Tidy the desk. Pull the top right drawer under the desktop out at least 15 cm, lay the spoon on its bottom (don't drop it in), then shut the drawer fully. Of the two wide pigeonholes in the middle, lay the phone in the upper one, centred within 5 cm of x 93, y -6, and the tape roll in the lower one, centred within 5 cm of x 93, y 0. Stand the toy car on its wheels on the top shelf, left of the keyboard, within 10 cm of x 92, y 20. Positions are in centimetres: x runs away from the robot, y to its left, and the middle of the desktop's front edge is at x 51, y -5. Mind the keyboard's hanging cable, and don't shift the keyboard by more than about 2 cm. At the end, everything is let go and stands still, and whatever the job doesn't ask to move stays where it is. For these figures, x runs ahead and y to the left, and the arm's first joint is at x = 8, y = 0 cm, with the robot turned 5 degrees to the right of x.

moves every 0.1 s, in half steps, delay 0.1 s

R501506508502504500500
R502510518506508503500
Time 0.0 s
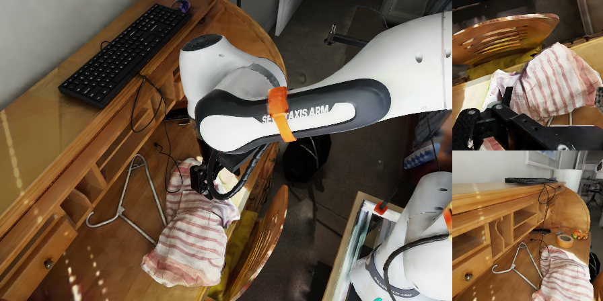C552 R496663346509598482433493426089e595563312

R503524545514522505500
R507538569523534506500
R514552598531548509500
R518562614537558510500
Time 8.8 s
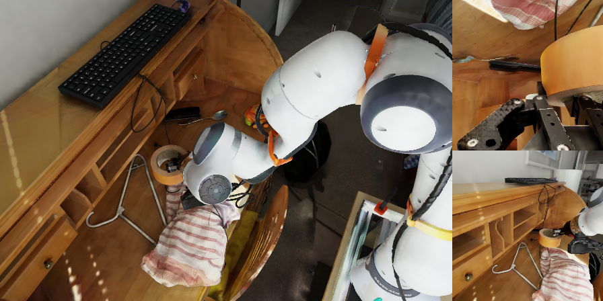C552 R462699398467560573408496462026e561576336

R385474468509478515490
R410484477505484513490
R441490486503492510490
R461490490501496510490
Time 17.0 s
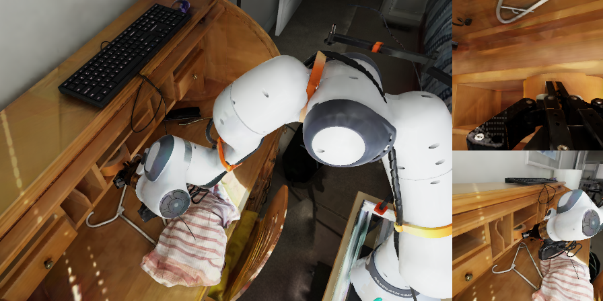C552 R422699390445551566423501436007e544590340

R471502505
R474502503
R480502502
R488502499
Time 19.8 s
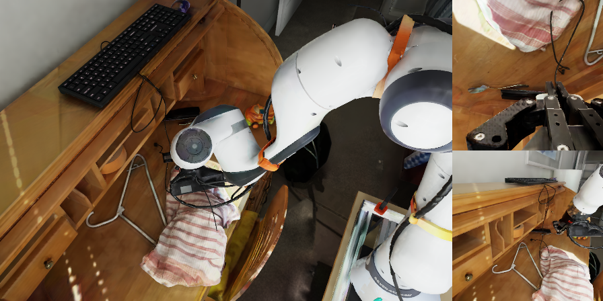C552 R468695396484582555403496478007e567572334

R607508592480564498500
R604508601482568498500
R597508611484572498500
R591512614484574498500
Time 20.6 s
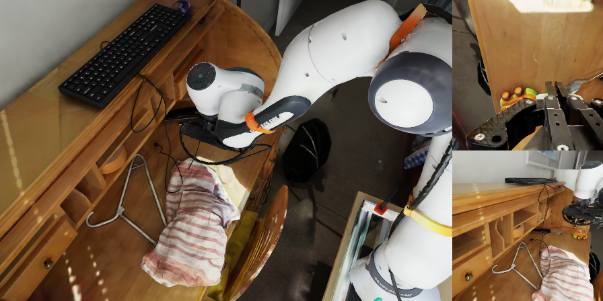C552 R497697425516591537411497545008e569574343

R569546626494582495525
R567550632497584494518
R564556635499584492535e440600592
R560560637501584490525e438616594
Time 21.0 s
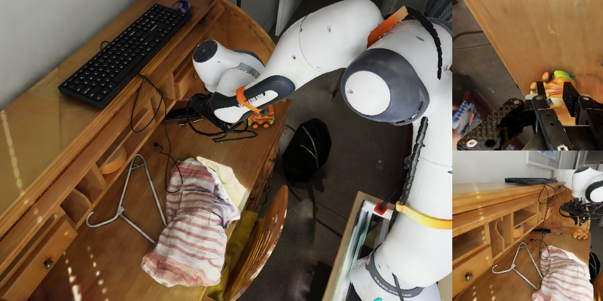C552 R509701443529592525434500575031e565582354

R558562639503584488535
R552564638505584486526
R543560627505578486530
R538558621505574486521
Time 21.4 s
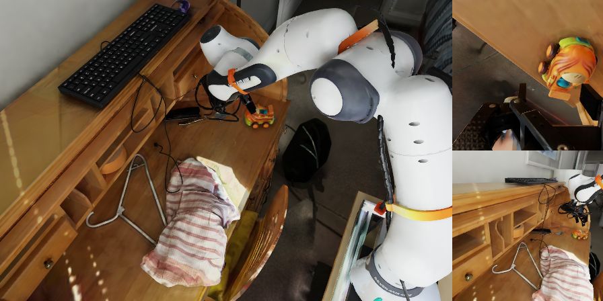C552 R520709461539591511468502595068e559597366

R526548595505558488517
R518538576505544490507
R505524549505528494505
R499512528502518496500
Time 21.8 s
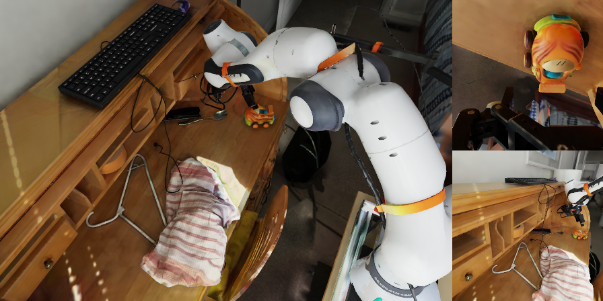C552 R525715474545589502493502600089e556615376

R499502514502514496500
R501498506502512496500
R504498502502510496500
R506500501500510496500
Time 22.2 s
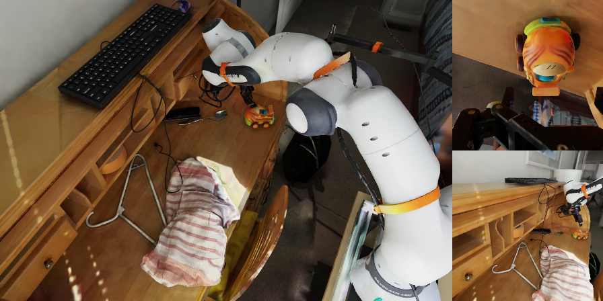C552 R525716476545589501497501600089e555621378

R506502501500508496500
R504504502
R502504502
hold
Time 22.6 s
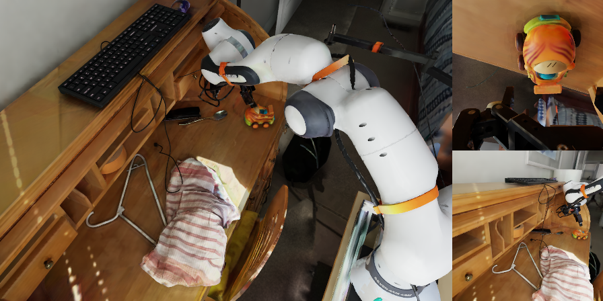C552 R525716476546589499500501600089e555623379

hold
R500496498
R500496498
R500496498
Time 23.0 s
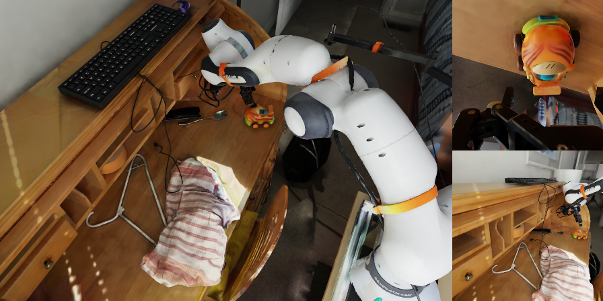C552 R525716477546589499501500600089e555624379

R500496496
R500498496
R500498496
R500498496
R502498498
R502498498
R504508498500496500500
R504520498500494500500
R508546501500488500500
R509568507500484500500
R515576510502484500500
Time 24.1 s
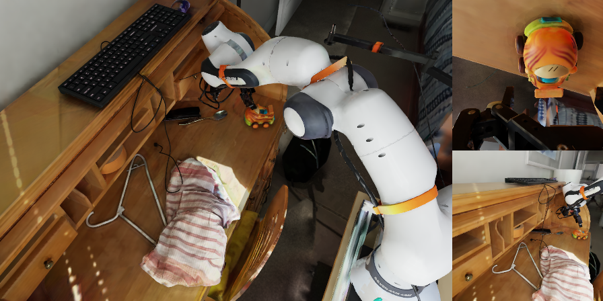C552 R525719476546589499500501600089e554625379

R521578512502486500500
R523570514502488500500
R523560514502490500500
R520548516502490500500
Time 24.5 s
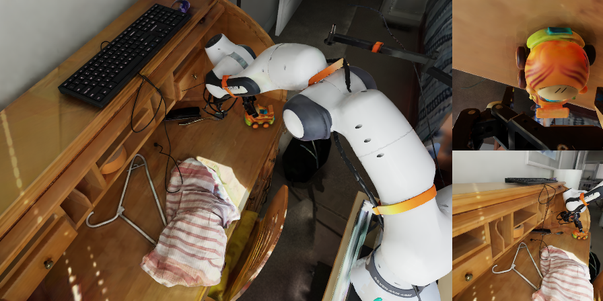C552 R528729476547589500497501600089e555626379

R516540516502492500500
R512532515502492500500
R509526515502492502500
R505520515504492502500
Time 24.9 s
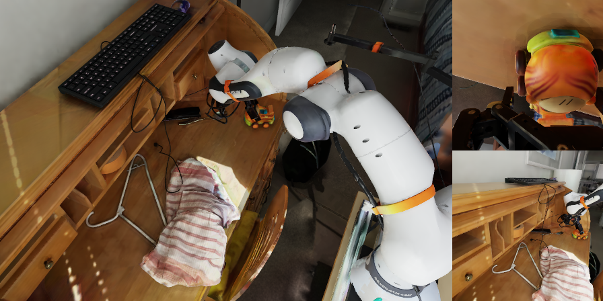C552 R530734476547588500496502600089e555628380

R505514515504492502500
R503512514502492502500
R503510512502492500500
R503508512502492500500
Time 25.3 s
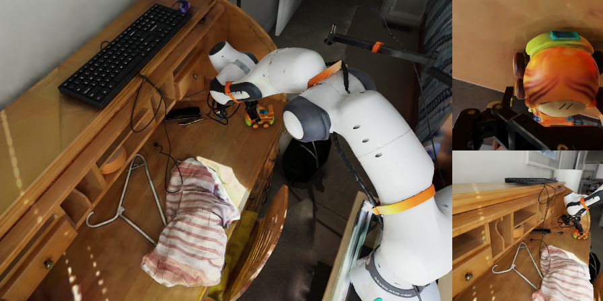C552 R530735476547588501496501600089e555628380

R501510510502494502500
R499508506
R498506502
R498502500498500502460
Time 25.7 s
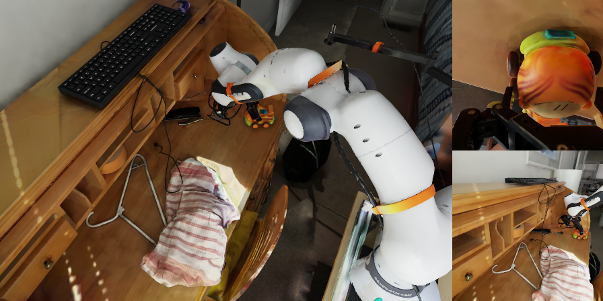C552 R531736478546589503493500600089e555628380

R496500498498500500460
R496500498500500500460
R498498500500500500460
R500500498500502500460
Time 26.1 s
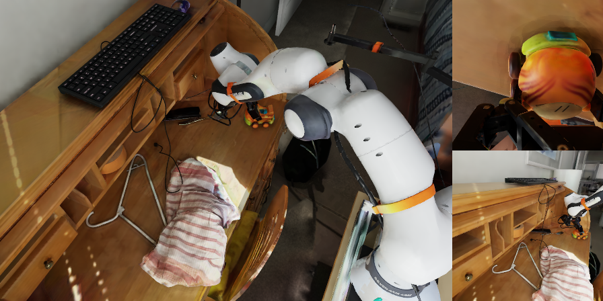C552 R531736478546589503492500600071e556628380

R500500498500502500460
R500500498500502500460
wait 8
R500488498
R498476496
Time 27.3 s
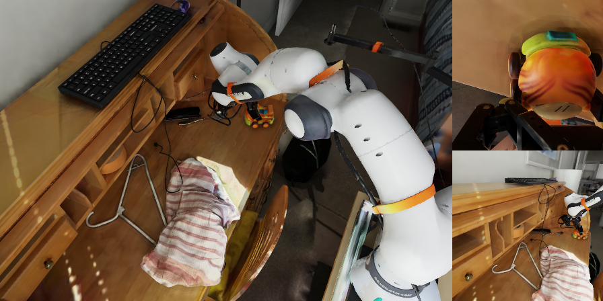C552 R531736478546589503492500600071e556628380

R495442487500498500490
R492406479498496500490
R479380448498480502490
R470368417496464502490
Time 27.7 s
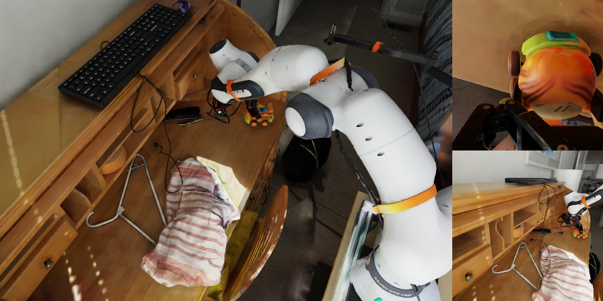C552 R529731478545589504492500600071e556624379

R460368379494442503490
R457376353493430505490
R459382335493422505490
R468386326493418505490
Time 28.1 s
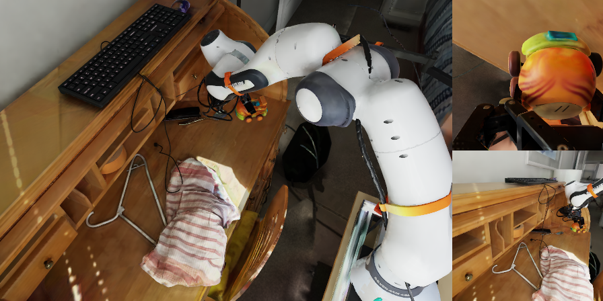C552 R520715466540591512469501595071e558604370

R472386326495418506490
R473388330495418508490
R473388336497418506490
R470388342497420506490
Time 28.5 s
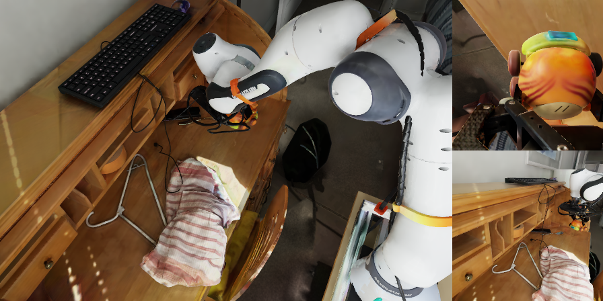C552 R510700443530593523436502577071e564583354

R464386347500420504490
R457386349500420504490
R451386350500420504490
R447386352500422502490
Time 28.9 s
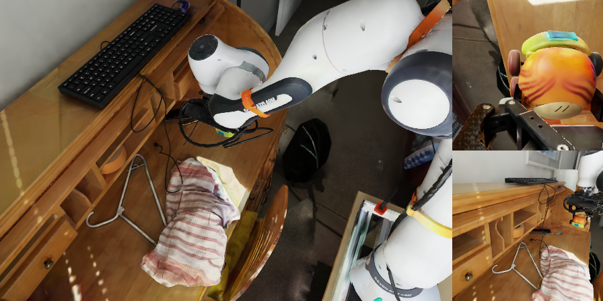C552 R500685422518594531412501547071e574571337

R445386356500422502490
R442386359502424502490
R438388365502424502490
R435388369502426502490
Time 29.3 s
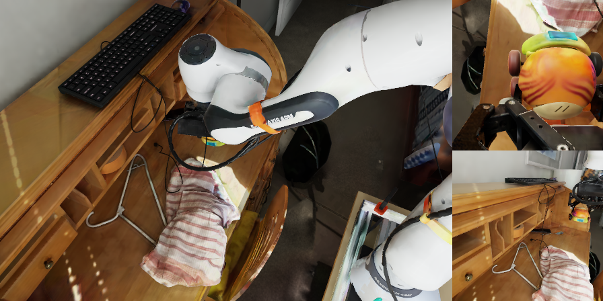C552 R489668401505594534401501511071e582565322

R427392374504426502490
R422392379506426503490
R413396386508428505490
R403394391509428507490
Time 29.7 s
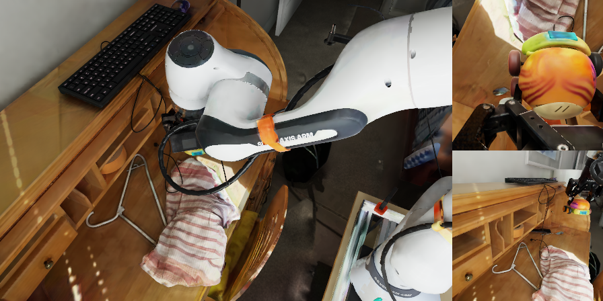C552 R476653381490593536403499475071e588563313

R388394402511428509490
R375394409513428511490
R364398416513428513490
R355402421512428515490
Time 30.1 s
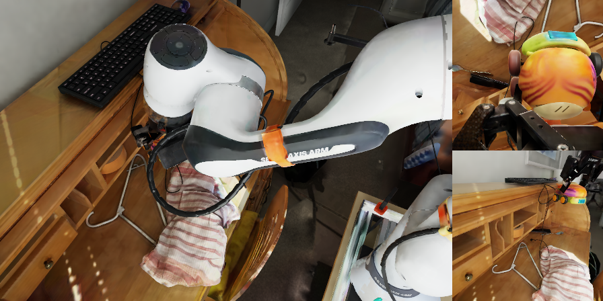C552 R460639365474590535418499443071e590563310

R350412432513432513490
R347422442511436511490
R344436454509442509490
R337444463505444507490
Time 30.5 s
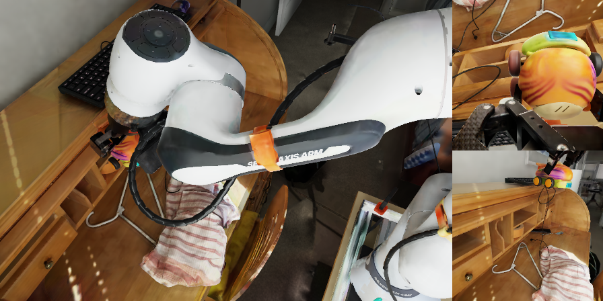C552 R442626354458586531440500420071e585564312

R319460481502448502490
R301474497498450498490
R307492516495458491490
R314506529493464487490
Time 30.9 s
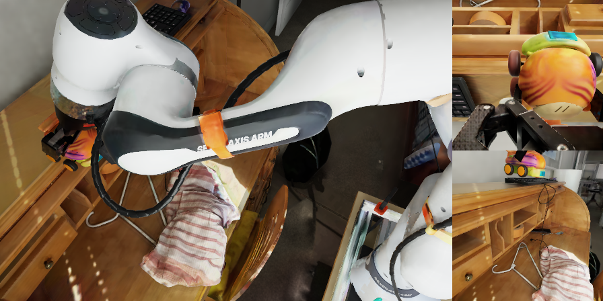C552 R421621349452585522461501408071e570568320

R342514534495472489490
R362512532497478494490e341624540
R393510525500484498490
R420518516502488498490
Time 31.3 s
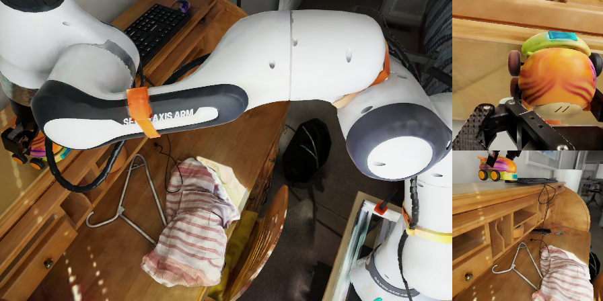C552 R401625353456589512472499404071e549581329

R443520504502492500490
R460520502504494500490
R474512503504494500490
R481506504506494501490
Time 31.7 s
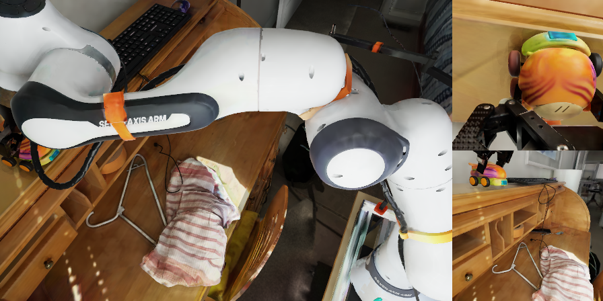C552 R394629354456589510474498403071e541589331

R486506503506494501490
R488506501506496499490
R490506501506496499490
R490506501506496499490
R490506501506496499490
R490506501504496498490
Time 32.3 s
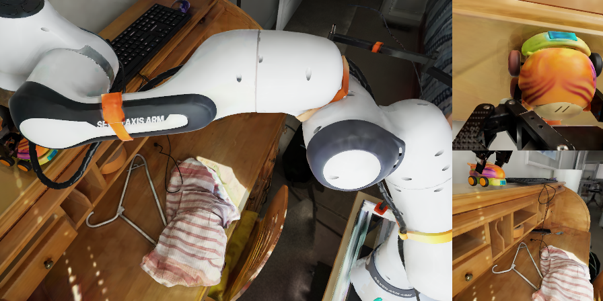C552 R393629354455589510474498403071e540590330

R492506501504496500518
R494504501502496500518
R498504502500498500518
R498500502500500500513
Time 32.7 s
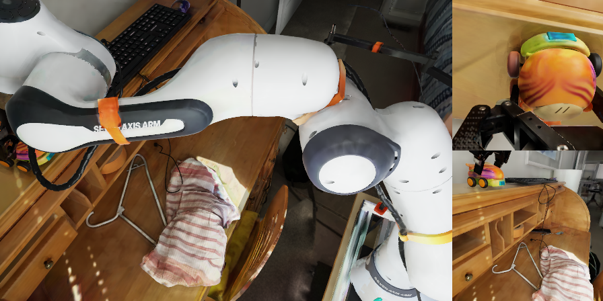C552 R392630354456589511476500403081e539591330

R500494502
R500490500
R502492500
R502496498
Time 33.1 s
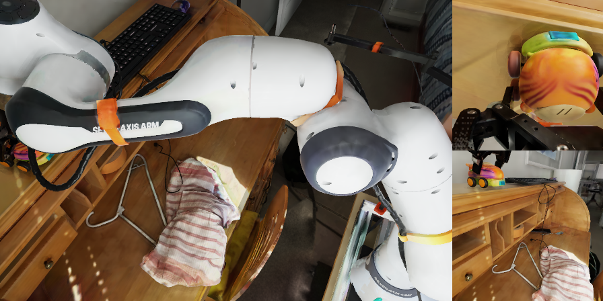C552 R392630355455589511476500403089e538592330

R504498498
R504500498
R504500498
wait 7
R510488499
R516480498
R535452492
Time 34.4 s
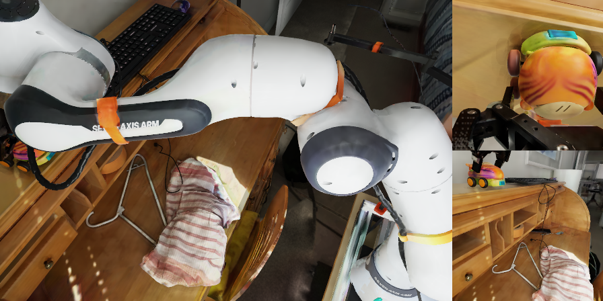C552 R392629355455589511476500403089e539591330

R551428489
R582430482
R609442479
R646478471500502496500
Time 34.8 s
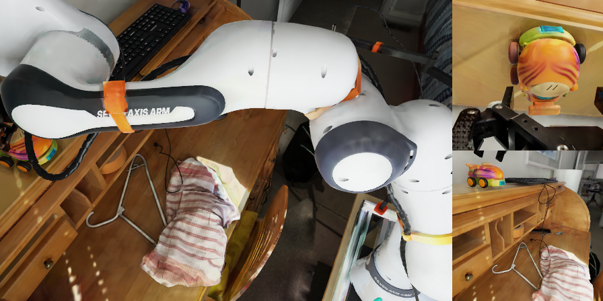C552 R397619353455588511476499403089e544586328

R673510464
R692542470502504496500
R707568479503506494500
R703596499503506492500
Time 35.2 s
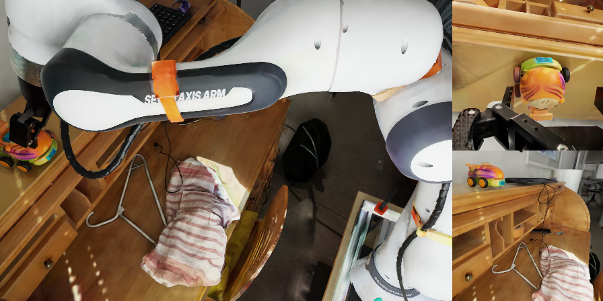C552 R416614349455589510475498403089e562572323

R689614518503504492500
R667616541505504494500
R651608556504504496500
R640608569
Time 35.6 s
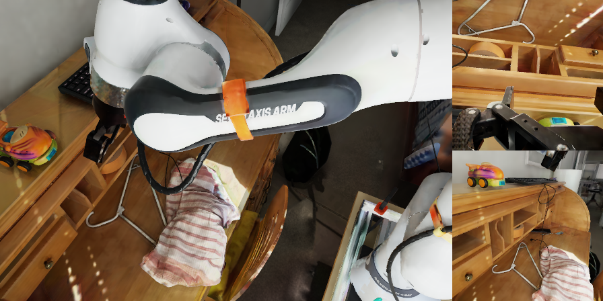C552 R441628351461592509473498404089e582564315

R635608576504502498500
R632612582504502498500
R630614584502500496500
R628614586
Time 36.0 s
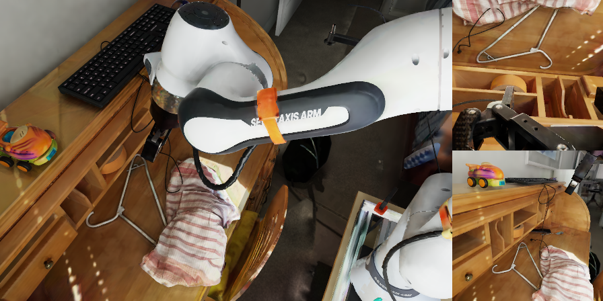C552 R461644363464593509471498404089e592563311

R624612585504500498500
R624610585504500496500
R622610585
R620608585504500496500
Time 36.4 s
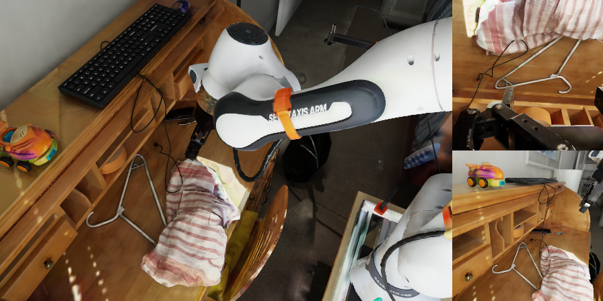C552 R480661377467594508470498405089e596563312

R620608587504500496500
R617608589505500494500
R613612590505500494500
R611614594503500494500
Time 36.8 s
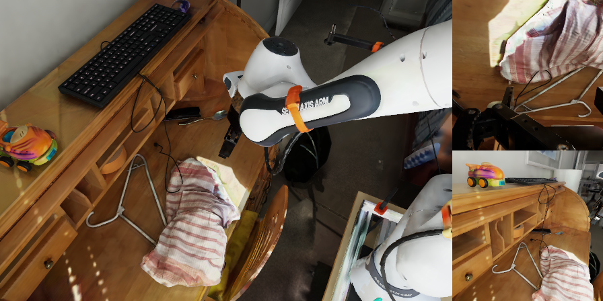C552 R499677390470595508469498405089e597563315

R611618596503500494500
R610620598505500492500
R612620602505498490500
R610622602505498490500
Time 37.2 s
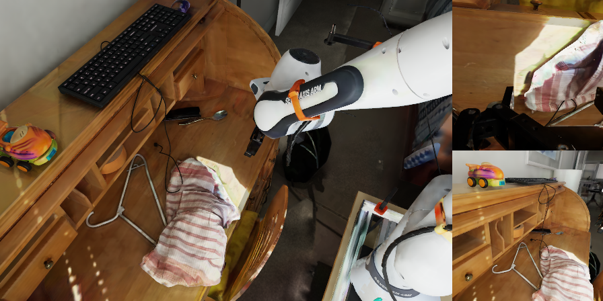C552 R518693402472596506468497405089e592563322

R608622602503498490500
R598622605503500492500
R587624608503500494500
R577634611500502498495
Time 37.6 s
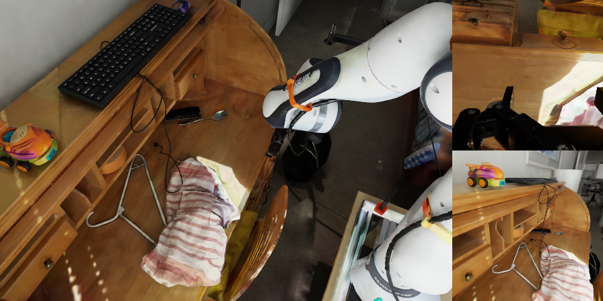C552 R535709414474596505467496406089e583567334

R573646612498502500495
R559664611495504506487
R547678607491504513491
R531688604488506519483
